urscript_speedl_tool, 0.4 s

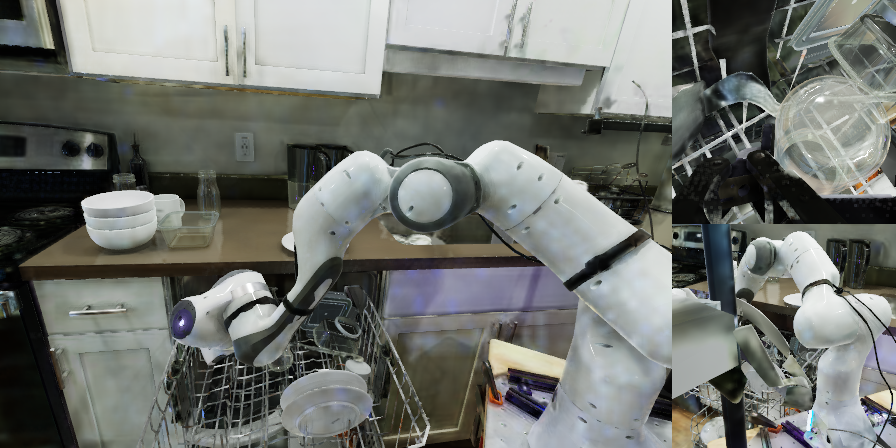R -130 578 724, 35 63 70, 93 -14 -34, 63. Camera 390, 2 33 94, 100 -6 0

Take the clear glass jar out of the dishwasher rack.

speedl(in_tool([0.159, 0.034, -0.153, 0.02, -0.23, 0.09]), a=5)
rq_move(187)
